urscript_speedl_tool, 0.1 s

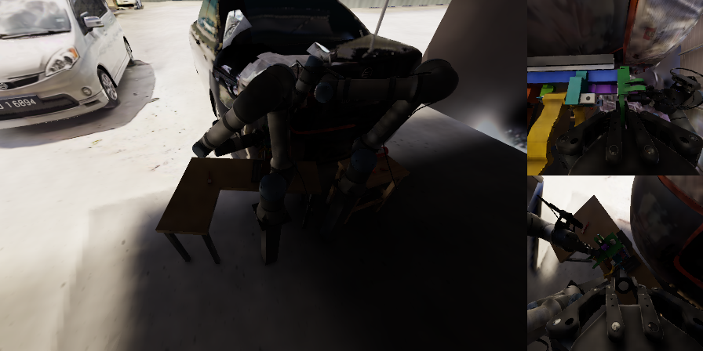R 136 553 987, -34 94 -3, 58 23 78, 33. L 19 634 954, 88 1 48, 1 -100 -1, 9. Camera 1448, 0 71 70, 100 0 0

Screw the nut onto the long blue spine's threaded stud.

speedl(in_tool([0.000, 0.000, 0.000, 0.00, 0.00, 0.00]), a=5) # right
rq_move(255) # right
speedl(in_tool([0.000, -0.009, 0.000, 0.00, 0.00, 0.00]), a=5) # left
rq_move(254) # left
